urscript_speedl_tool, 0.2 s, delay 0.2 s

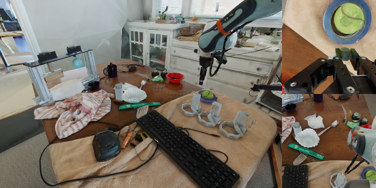R 371 407 818, 1 100 0, -40 0 -92, 18. Camera 522, -1 51 86, 100 2 0

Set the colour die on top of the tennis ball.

speedl(in_tool([0.028, 0.004, 0.000, 0.00, 0.00, 0.00]), a=5)
rq_move(254)
